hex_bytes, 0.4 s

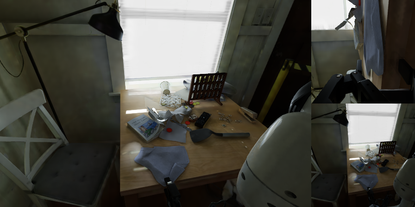R 60 583 326, -27 12 96, 3 99 -11, 62. Camera 591, 1 52 85, 100 -3 0

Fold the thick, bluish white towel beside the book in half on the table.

7FD800804800800800FB8
